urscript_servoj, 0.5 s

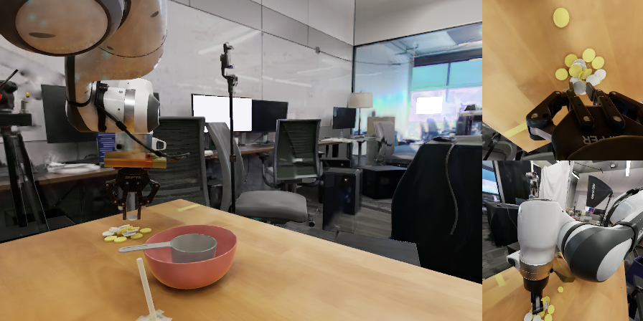R joints -19 70 64 -94 -65 118 -1, 557 361 46, -6 7 -100, -90 43 9, 27. Camera 260 -366 285, 69 71 -14, 72 -69 -2
servoj([-0.3364, 1.2227, 1.1154, -1.6436, -1.1307, 2.0679, -0.0199])
rq_move(174)

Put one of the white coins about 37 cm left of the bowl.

servoj([-0.0847, 1.3350, 1.0953, -1.3306, -1.1157, 1.9774, -0.1359])
rq_move(207)
